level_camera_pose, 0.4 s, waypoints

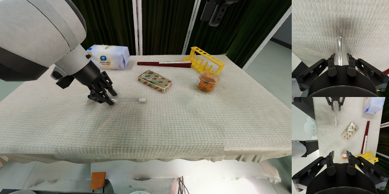R 162 49 323, -6 100 0, -1 0 100, 45. L -137 313 292, 42 91 1, 0 0 100, 42. Camera 337, 0 73 68, 100 0 0
R540512331494600500499500600045 L466578323542591501500500600042

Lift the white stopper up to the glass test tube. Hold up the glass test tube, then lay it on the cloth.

L462567323542591501499499600042
